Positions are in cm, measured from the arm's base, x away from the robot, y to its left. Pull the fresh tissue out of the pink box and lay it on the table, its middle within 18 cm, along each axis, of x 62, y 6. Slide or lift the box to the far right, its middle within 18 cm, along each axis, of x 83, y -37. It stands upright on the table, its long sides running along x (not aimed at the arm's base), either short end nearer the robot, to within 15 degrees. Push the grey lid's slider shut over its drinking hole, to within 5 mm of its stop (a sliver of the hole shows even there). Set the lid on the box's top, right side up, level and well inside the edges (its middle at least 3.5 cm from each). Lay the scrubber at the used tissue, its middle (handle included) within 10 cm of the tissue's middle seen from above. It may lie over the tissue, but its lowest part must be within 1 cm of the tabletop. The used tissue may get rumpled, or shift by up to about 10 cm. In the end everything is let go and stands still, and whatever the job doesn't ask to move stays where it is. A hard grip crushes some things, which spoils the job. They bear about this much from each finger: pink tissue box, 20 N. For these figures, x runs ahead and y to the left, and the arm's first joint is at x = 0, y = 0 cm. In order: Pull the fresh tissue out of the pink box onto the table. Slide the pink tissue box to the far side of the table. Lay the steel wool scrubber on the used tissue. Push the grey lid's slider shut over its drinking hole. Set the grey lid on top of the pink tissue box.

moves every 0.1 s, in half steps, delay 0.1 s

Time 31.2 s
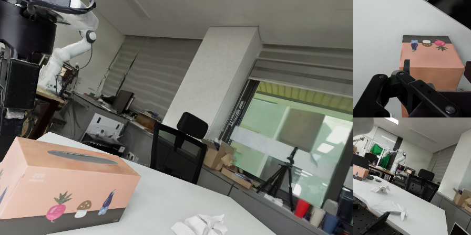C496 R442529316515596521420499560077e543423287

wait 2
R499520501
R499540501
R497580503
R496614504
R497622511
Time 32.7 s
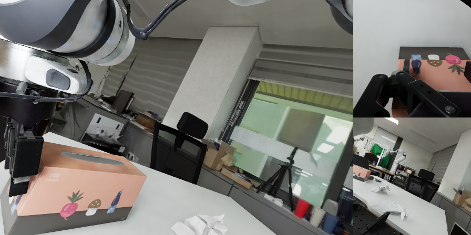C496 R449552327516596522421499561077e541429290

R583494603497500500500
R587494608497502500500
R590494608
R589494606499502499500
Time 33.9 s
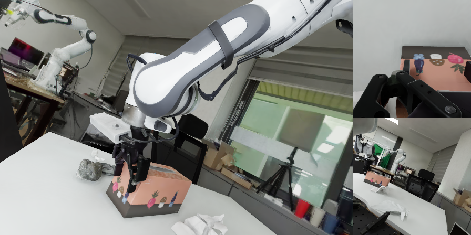C496 R485551375517596521424499565077e553418307

R580496603497506500500
R579496602497506500500
R579498602497506503500
R579498599497506503500
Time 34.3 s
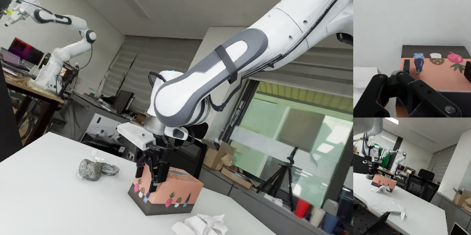C496 R498551391519596521426500568077e556417313

R580500598497506503500
R582500596496502501500
R583502595
R588504591497494503500
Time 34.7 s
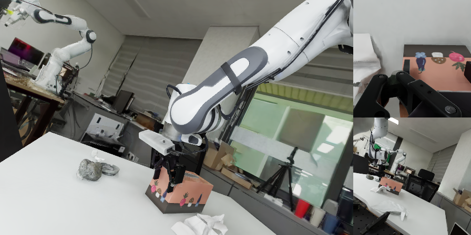C496 R511550405519596521428500569077e560417319

R592506589497490503500
R596508585497482503500
R599506582497476503500
R600504581497470503500
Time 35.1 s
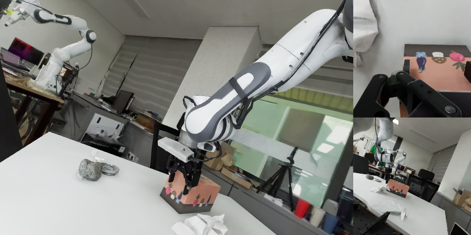C496 R526550418518596522424500565077e565417325

R602502580496468501500
R596500579496466501500
R591498579497464503500
R572498572496468504500
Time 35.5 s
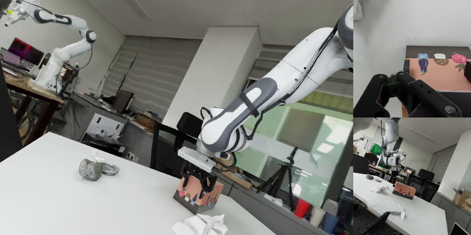C496 R543551430515596524415501553077e572417331

R558500563497472503500
R537500550497478503500
R522500543497482503500
R505500531497490503500
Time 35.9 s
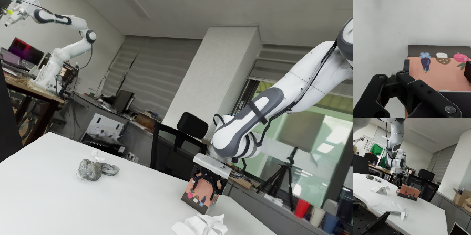C496 R553551438512596524409501541077e579417336

R497502525499494504500
R493502521
R491504520
R493504518
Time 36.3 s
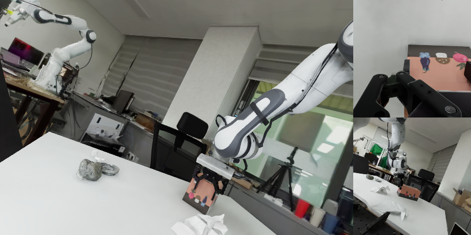C496 R554550439511596525407501538077e580417337

R493504518
R494504517
R497506514
R498508510
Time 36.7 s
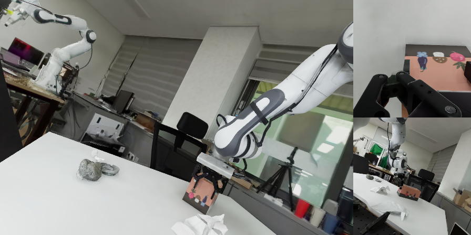C496 R554550440509596525407499537077e581418338

R499508504
R500506500
hold
R501498496
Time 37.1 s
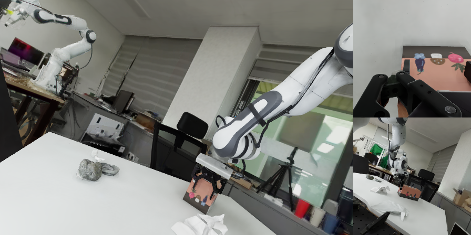C496 R553551442509597525407499537077e581419339

R501496496
R501496496
R501496496
R501496496
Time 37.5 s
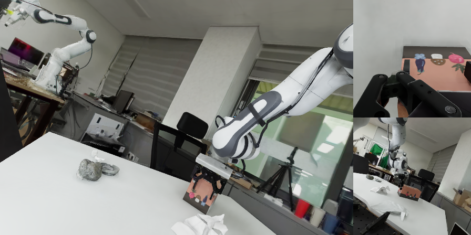C496 R553551442509597524407499537077e581419339

R500496497
R500496497
R500496497
R500496497
R500496497
R500496497
R500496497
R499498496
R500500494
R501500496
R501502496
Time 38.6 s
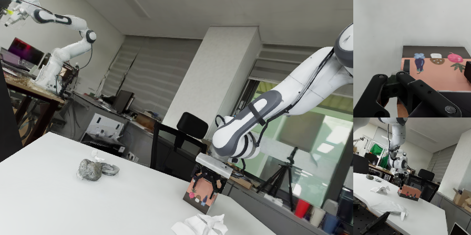C496 R553551442509597524407499537077e581419339

R503502497
R503502497
hold
hold
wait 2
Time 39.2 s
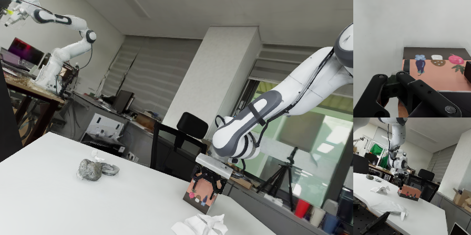C496 R553551441509597524407500537077e580419338

hold
R490498496503510500500
R478498491504520501500
R448496484510542504500
R424496479514560506500
R414496494515572507500
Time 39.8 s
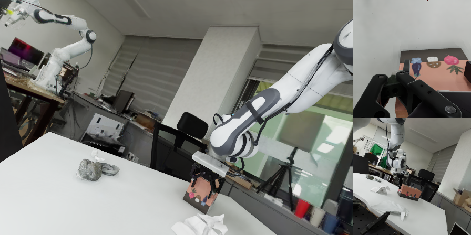C496 R550550440510596525412497548077e577419336

R415500513517578506500
R427504545517580506500
R439510573520582506500
R453514593520584506500
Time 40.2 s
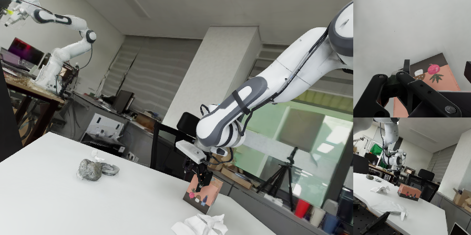C496 R538547437516595526437489577077e567421331

R462518601521584505500
R473520607521582505500
R478520610521582505500
R497520609521580505500
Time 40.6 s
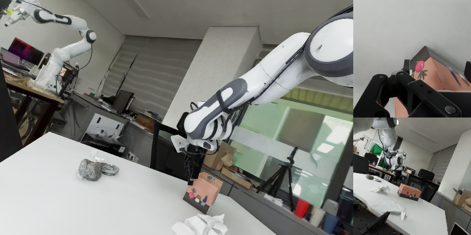C496 R534546448523594525475481595077e562432333

R511522606521580505500
R538522597520580506500
R559524587521580507500
R567532549496546510500
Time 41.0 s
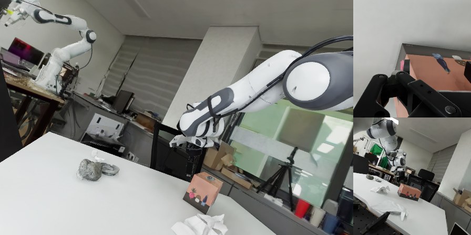C496 R538545459530593522516473595077e562445340

R566540511469510514500
R572542483453480515500
R577538470447462517500
R591528465463452511500
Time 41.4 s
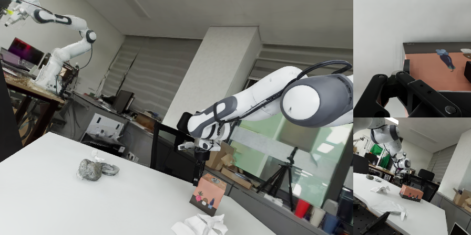C496 R551548460528596506525486596077e569449346

R601518461477446508500
R608510457489442505500
R613506450493438504500
R620504451496438501500
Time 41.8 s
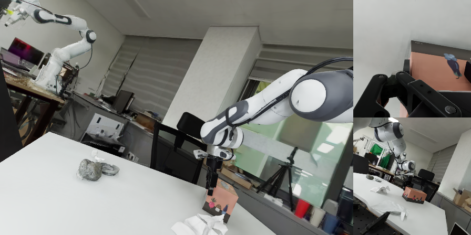C496 R567551458524597501501498600077e574443348

R624502458497438500500
R609502469499446501500
R594502479499452501500
R565500490499466501500
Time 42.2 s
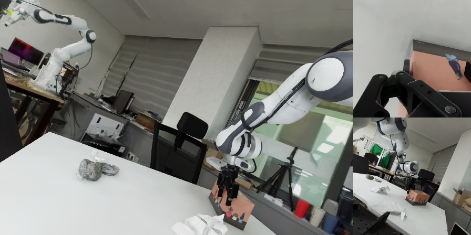C496 R585551454522597506474500596077e579432345

R542500498500478500500
R518500502503488500500
R506502503503492500500
R501504504501492499500
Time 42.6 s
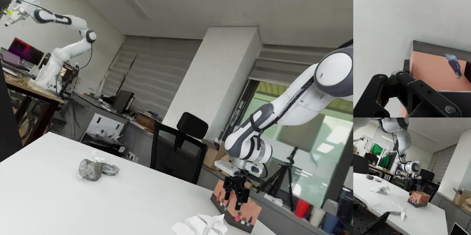C496 R592551453521598507465501594077e582428345

R500504506501492499500
R501504507503494497500
R501504507503494497500
R503504506
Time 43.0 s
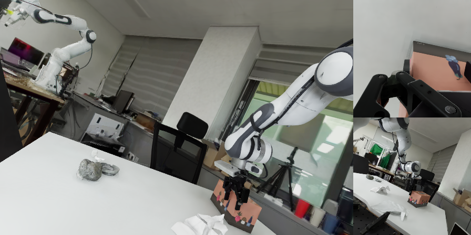C496 R591551453521597508463501593077e583428345

R503502503
hold
hold
hold
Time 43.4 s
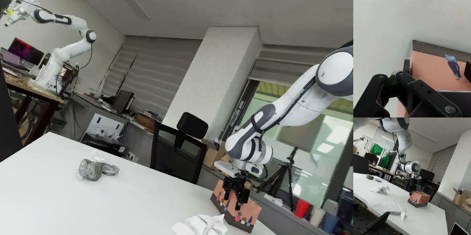C496 R592551453521597509462500592077e583427346

hold
hold
R509502486
R519502473
